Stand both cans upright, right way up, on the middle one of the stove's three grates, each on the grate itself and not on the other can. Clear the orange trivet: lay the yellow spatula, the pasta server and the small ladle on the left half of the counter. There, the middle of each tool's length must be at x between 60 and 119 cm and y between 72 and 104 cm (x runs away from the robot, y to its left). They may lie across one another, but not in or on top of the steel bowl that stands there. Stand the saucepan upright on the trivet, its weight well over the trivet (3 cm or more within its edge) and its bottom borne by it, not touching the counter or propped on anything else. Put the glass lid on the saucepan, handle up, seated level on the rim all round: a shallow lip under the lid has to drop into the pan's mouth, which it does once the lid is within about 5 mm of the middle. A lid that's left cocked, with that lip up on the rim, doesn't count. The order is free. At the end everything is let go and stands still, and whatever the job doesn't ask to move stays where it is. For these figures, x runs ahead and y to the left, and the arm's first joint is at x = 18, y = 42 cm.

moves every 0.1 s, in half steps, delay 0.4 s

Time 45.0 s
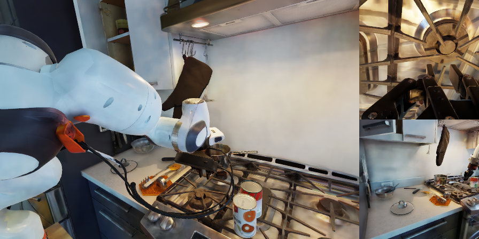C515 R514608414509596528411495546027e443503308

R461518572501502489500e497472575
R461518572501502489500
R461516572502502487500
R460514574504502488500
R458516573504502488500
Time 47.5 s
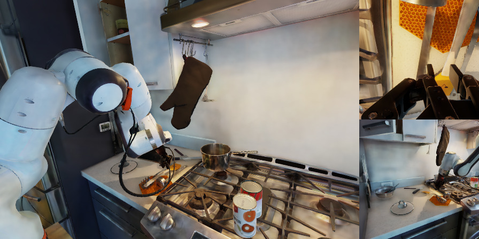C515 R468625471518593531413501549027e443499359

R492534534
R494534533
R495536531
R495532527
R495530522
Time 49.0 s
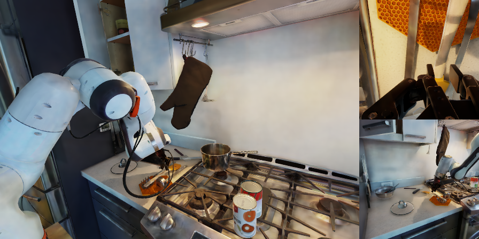C515 R466632478517593533412499548027e446505365

R500496496
R498496495
R498496495
R498496495
R498496495
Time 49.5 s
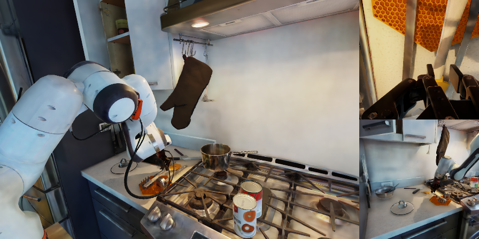C515 R466633478517593533412499548027e447506365

R498496495
R498496495
R498496495
R498496495
R497496496
R499498497
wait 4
R502508505
R503514511
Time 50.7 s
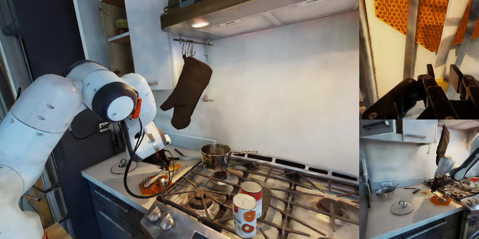C515 R466632478518593532412500548027e446506365

R503516511
R504520513
R505526516
R506530519
R506530519
R509530522
R509532522
R509530522
R507526522
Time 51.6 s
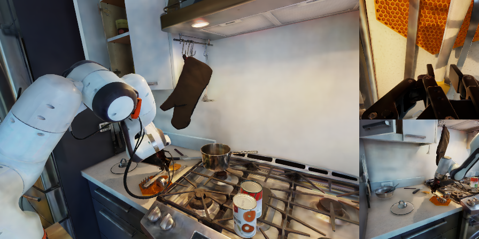C515 R466634478518593532412501548027e446506366

R505522521
R505520521
R506518519
R505516516
R503512513
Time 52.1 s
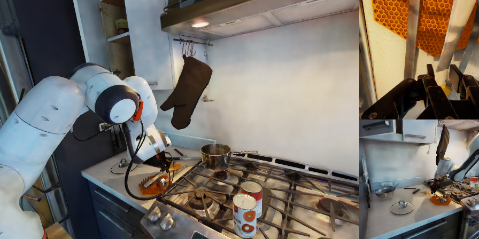C515 R467636478518593532412501548027e447508367

R501506507
hold
hold
R498496499
R498496499
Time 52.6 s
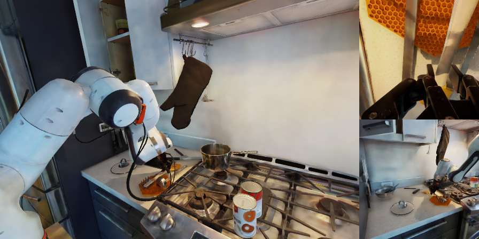C515 R467638480518593532412500548027e448510368

R498496499
R499496497
R499496497
R499496497
R499496497
R499496497
R499496497
R500496496
R500496496
R500498496
R500498496
R498500495
R498500495
R500500496
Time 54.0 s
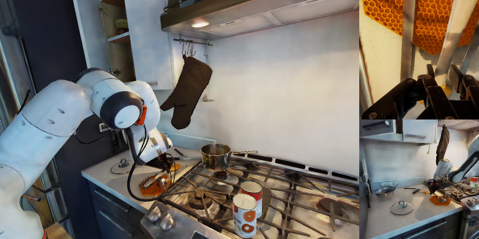C515 R467638481517593533412499548027e449511368

hold
hold
hold
R500500500500502500472
R500500500500502500472
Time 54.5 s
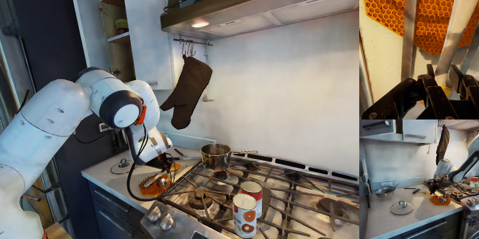C515 R467638481517593533412500548027e448511368

R500500500500502500476
R500500500500502500483
R500500500500502500483
R500500500500502500483
hold
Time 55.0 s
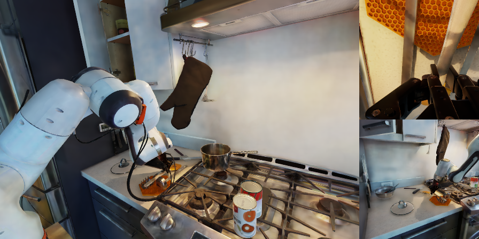C515 R467638480518593533412500548018e448511368

hold
hold
hold
hold
hold
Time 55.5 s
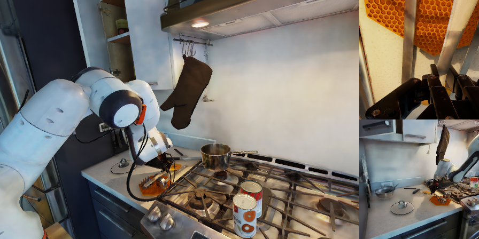C515 R467638480518593533413499549017e448510368

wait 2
R499480502
R499460502
R485440508
R469424513
R448428518
R434438520
R423454523496498500490
R418468528
R415480530e459478531
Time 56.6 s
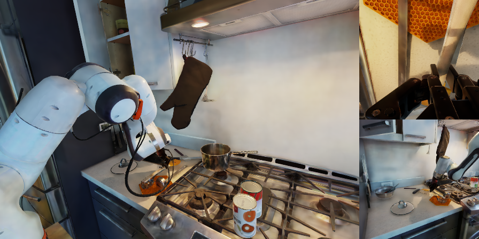C515 R465630483518592535413499549017e446507368

R415488535497502501490e458484537
R416490538
R420492538499504497490
R424490539
R427488541
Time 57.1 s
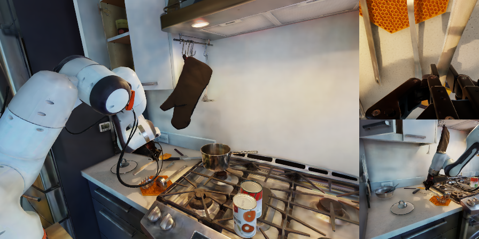C515 R451623489518592536412499547017e439502370

R430486545
R431486550500504496490
R431486552
R428486553502502496490
R428488553
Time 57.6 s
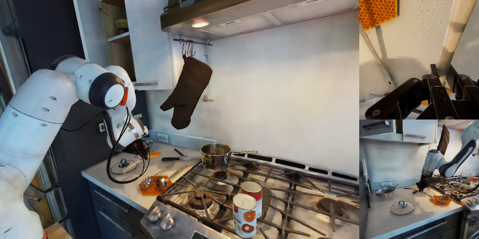C515 R431621497518592536412498548017e432500378

R427490555e466512543
R427494555502502496490e466516545
R426496556
R423500553
R422504555
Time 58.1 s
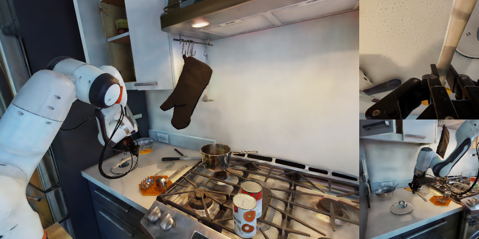C515 R416618505519591538412498548017e426500384

R422512555498504499490
R420520555
R418530555499502502490
R418536555
R421544554499502502490
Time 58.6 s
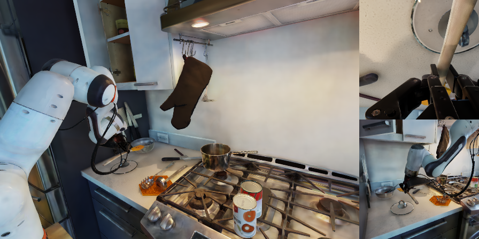C515 R402615512521589540412499548017e419501389

R422552555e465564563
R426560556e462570566
R428566557498502499490
R433574560
R440582564
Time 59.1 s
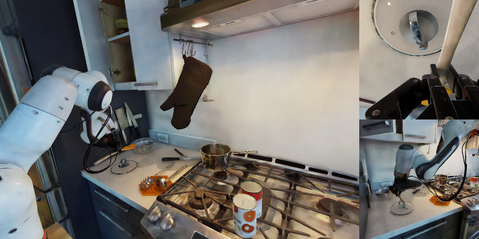C515 R385616519521588541412499548017e413505396

R464570553
R477574553495504502490
R489572553495504502490
R492570550495504502490
R495562540
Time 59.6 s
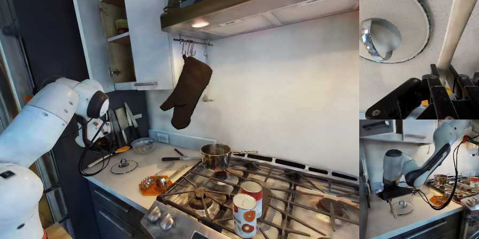C515 R371624527522588543412499547017e405514405

R497560532494500499490
R500558527494500499490
R502556523494498499490
R503556520492498498490
R502552517492498498490
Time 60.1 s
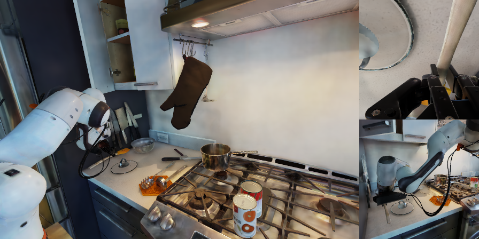C515 R368630533522588543413497549017e402523410

R504552513492498498490
R504554509492498498490
R505554507493498496490
R506550505493498496490
R504544505492498498490
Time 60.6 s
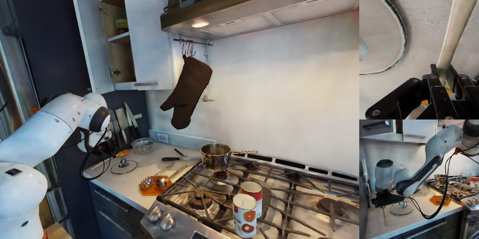C515 R368634536521588543413497550017e401527412

R504540505494498499490
R505536503494498499490
R505534503494498499490
R504534502494498499490
R504532502494498499490
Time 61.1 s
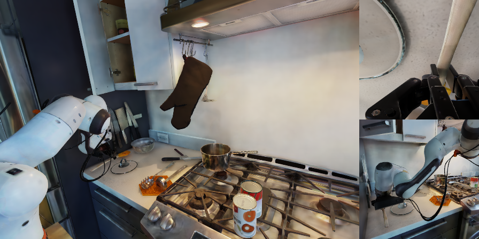C515 R368637537522588543413497549017e400530413

R502524501
R499514502
hold
R496500498
R496500494
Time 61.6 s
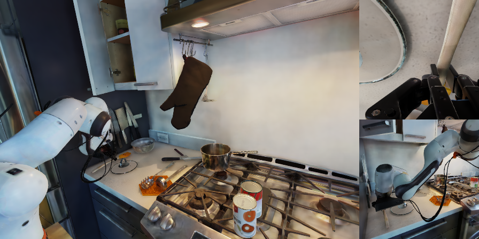C515 R369641537522588541413499549017e400532414

R496500494
R496500494
R498500495
R498500495
R500500496
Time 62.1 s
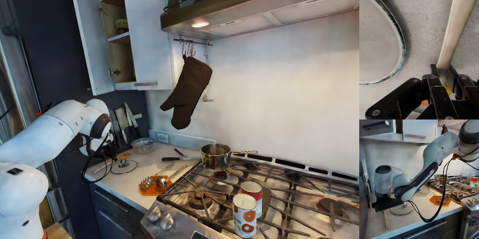C515 R368641538522588541412500548017e400534415

R500500496
R500500496
R500500496
R500500496
R502500496
R502500496
R502500496
R502500496
hold
R502500496500500500514
R502500496500500500514
R501500498500500500514
R502496501501500498505
R500492504
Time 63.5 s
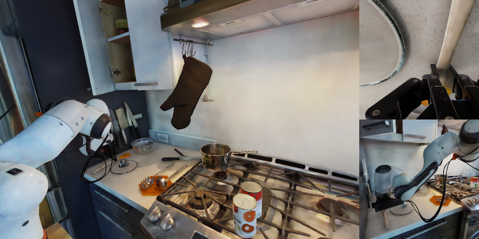C515 R368641538522589541413499549017e400534415

R499492506
R499492506
R499492506
R500492504
R500494504
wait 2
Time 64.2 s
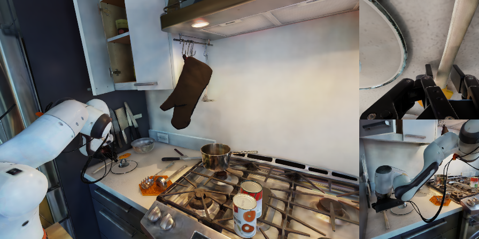C515 R368642537522589540413499549031e400534415

hold
hold
R504502502
R504502502
hold
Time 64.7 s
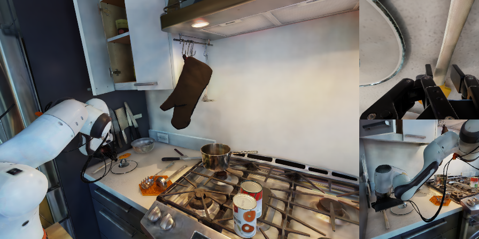C515 R368641537522589540413499548031e400533414

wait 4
R496484491
R490466484
R502444470496500503500
R515428454494500504500
R532422438489502508500
R548424428484500510500
R561432421481496511500
R564440418479494510500
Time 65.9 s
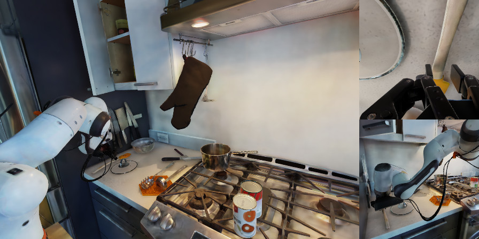C515 R368636537523588541413500549031e401530413

R566454415479494510500
R566464415479494510500
R566476415479494510500
R568484416481492511500e546446445
R569490418480492512500e543452448
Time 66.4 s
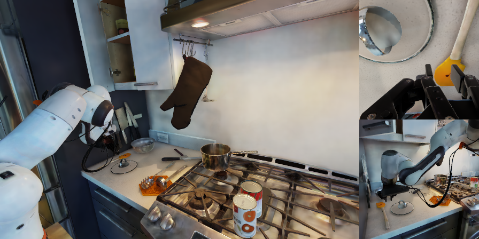C515 R380623529519592534413499550031e409519406

R568492420481492511500
R566492424486494511500
R565494426488494510500
R565494426494494508500
R565494426496492507500
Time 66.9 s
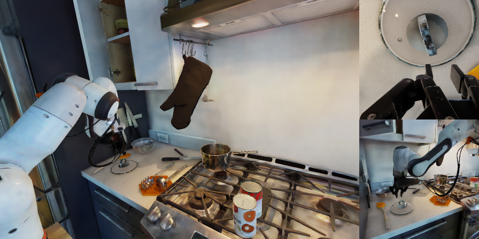C515 R395622517514596522413501549031e418512399

R564492427501492507500
R562492428502492505500
R562492428502492505500
R561490430502494505500
R560490432504494506500e510454440
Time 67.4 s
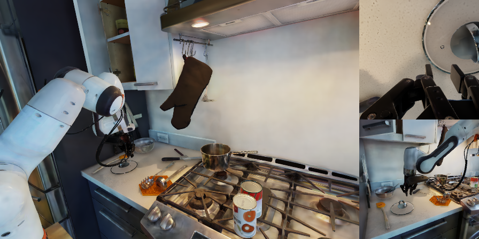C515 R410623507512598517412502548031e425507391

R560488432504494506500e508456441
R562490433504492505500
R564492432504492502500
R566494433504494502500
R567496435505494503500
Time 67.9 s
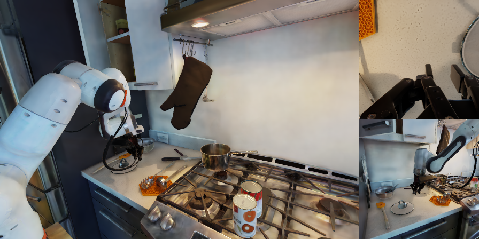C515 R425624496510598516412501547031e430503383

R566500437505494503500
R565502439505494503500
R541498456505494503500
R535500462505496503500
R528500467505496503500
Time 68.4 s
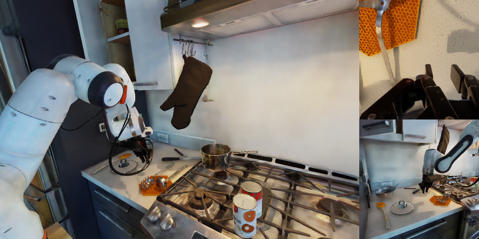C515 R439624486511598516411502546031e433499376

R529500470505496503500
R519498476505496503500
R516500481505494503500e496488487
R510502485505494503500e496490491
R508504488505496503500
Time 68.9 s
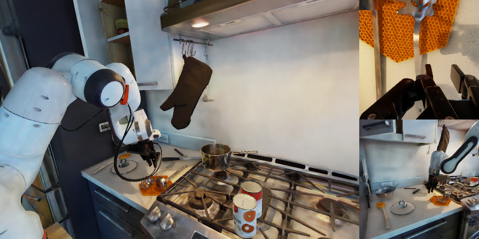C515 R449627478510598516411502546031e436499371

R505502489506496501500
R502500492506496501500
R500502496504496502500
R499504497504496502500
R498506499504494502500
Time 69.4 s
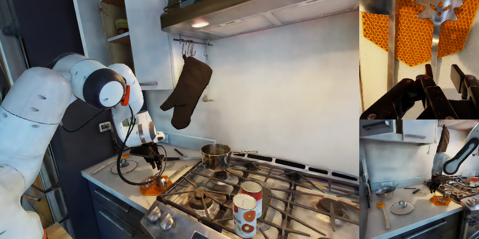C515 R455629475510598516411501545031e437499369

R496506503506494501500
R493502505506494501500
R489500508505494503500
R489500508505494503500
R489498508505496503500
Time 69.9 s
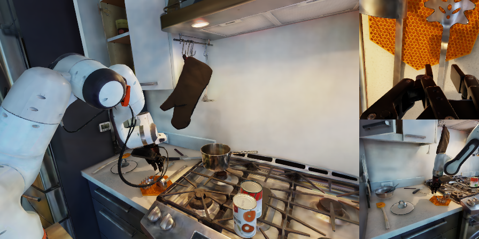C515 R457631473510598516411502546031e437499369

R489498508505496503500
R490500506505496503500
R492500503
R496500500
hold
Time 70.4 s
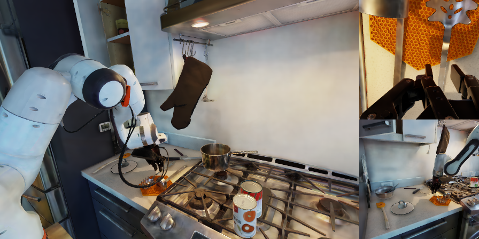C515 R457631473510598517411501545031e437499369

hold
hold
hold
hold
R495500502
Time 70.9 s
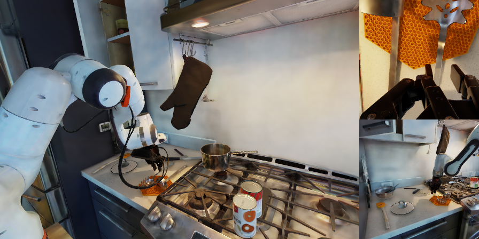C515 R456631474509598518410500544031e437499369

R495500502
hold
hold
hold
hold
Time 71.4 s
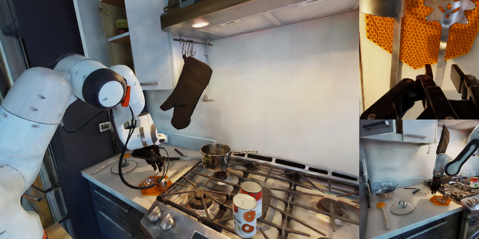C515 R456631474509598519410500544031e438499369

hold
R501512503500498500500
R501520503
R502520505
R505524507
R511524510
R514524512
R513522514500496496500
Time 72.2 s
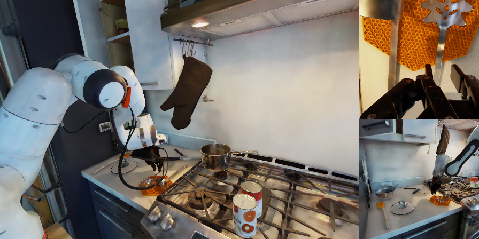C515 R455632473507598518410499544031e438500369

R512522515501496494500
R514522516501498494500
R514520516
R512516515
R512510515
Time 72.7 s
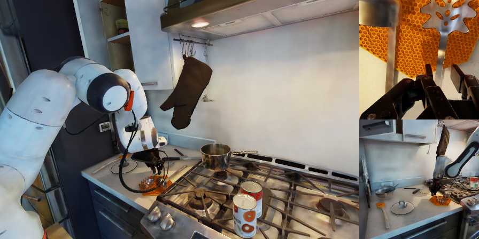C515 R455636473506598518410498543031e440502370

R513506514
R513504514
R512504511
R512504511
R509504509
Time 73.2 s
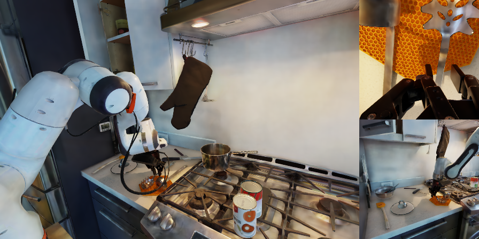C515 R455638474506598518409498542031e441503371

R505504507
R503502504
hold
hold
hold
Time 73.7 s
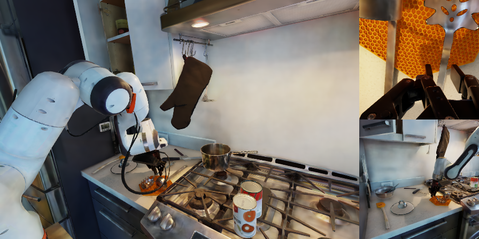C515 R456638475508598518409500542031e440504372

hold
R500500500500500500469
R500500500500500500469
R500500500500500500473
R500500500500500500483
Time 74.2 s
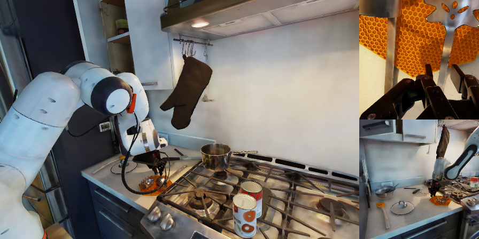C515 R456638475509598519409500542031e440504373

R500500500500500500490
R500500500500500500490
R500500500500500500490
hold
hold
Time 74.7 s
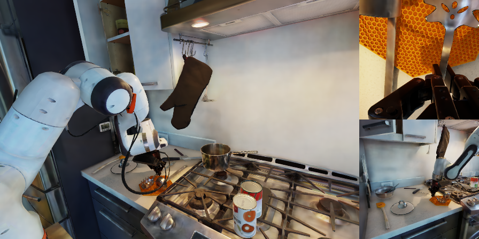C515 R456638475509598519409500542011e440504372

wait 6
R500480500
R500460500
R496436512
R493418519
R485418533496496500490
R481424546494494499490
R474442559494492499490
R472458569494492499490
R468478576494490499490
R466496584493490501490
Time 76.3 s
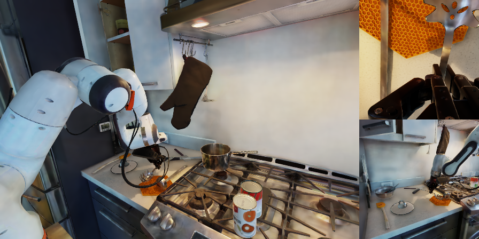C515 R455628482508597522410498543010e439503372

R466510588494490504490
R469518590494490504490
R473520592494490504490e488560572
R477518594495490502490e483560572
R476514595495490502490
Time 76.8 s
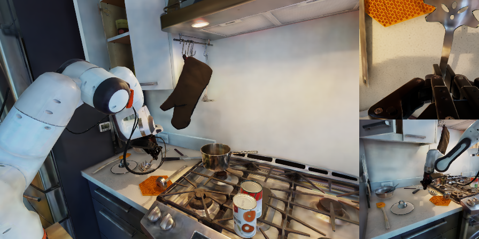C515 R449623497510597523408500539010e437505378

R473510596495490502490
R472512594495492502490
R472518594495492502490
R470526593494492504490
R471530591495492504490
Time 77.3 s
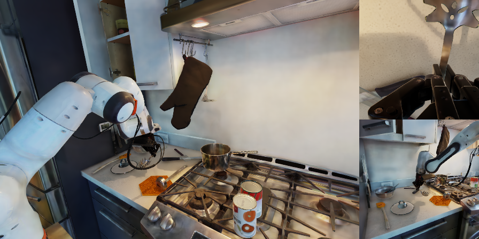C515 R444626513509597523406500535010e434515390

R479524568495492504490
R481526560495494504490
R484524553494496504490
R486522549494496504490
R485514537494496504490
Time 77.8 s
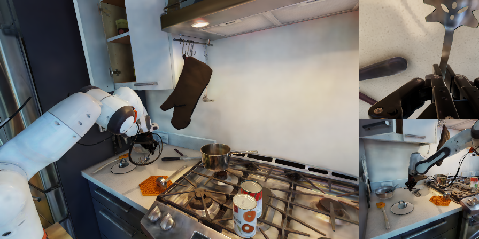C515 R439629527509597524405501533010e430526400

R487518529495496504490
R489518521495496504490
R492518516495496504490
R492516512494496504490
R491512509494496504490
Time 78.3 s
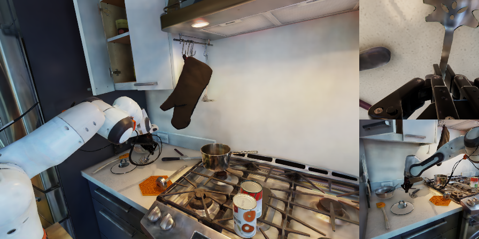C515 R437634536509597524405501532010e426536406

R490510506494496504490
R492510503494496504490
R493512501494496504490
R494508499495496502490
R494504499495496502490
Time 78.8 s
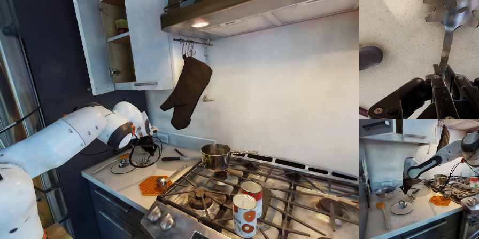C515 R436638539509597524405500532010e424542408

R493502496495496502490
R493502496494496504490
R493502496494496504490
R493502496494496504490
R493500496496496503490
